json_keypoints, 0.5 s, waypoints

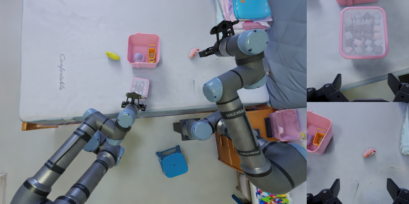R 428 -358 421, 40 -2 -92, 24 -96 12, 88. L 215 60 171, 34 -9 -93, -25 -97 0, 88. Camera 90 -6 1091, 13 -5 -99, -9 -100 4
{"right": {"points": [379.8, -356.2, 530.6, 414.7, -306.3, 414.1, 440.6, -409.8, 427.1]}, "left": {"points": [173.2, 70.2, 282.8, 201.1, 7.6, 170.6, 227.9, 111.8, 170.7]}}

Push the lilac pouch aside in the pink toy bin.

{"right": {"points": [522.7, -208.3, 476.4, 502.5, -183.7, 348.8, 589.8, -243.4, 368.9]}, "left": {"points": [173.6, 70.1, 283.1, 201.6, 7.4, 170.9, 228.3, 111.6, 171.0]}}
